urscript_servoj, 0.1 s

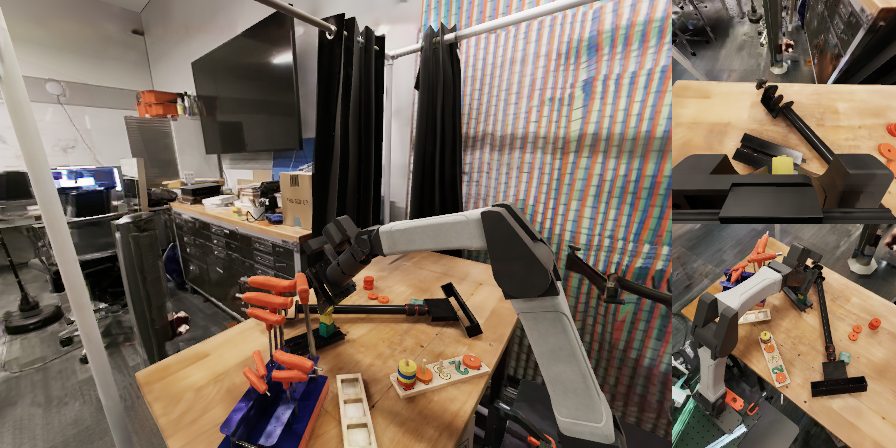R joints 4 115 99 -30 0 0, 520 35 96, 70 4 -72, 6 -100 0, 45. Camera 62 454 470, 69 -68 -24, -71 -71 -2
servoj([0.0685, 2.0006, 1.7225, -0.5176, 0.0037, 0.0029])
rq_move(99)

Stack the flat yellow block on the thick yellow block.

servoj([0.0688, 1.8396, 1.6993, -0.6507, 0.0039, 0.0031])
rq_move(100)
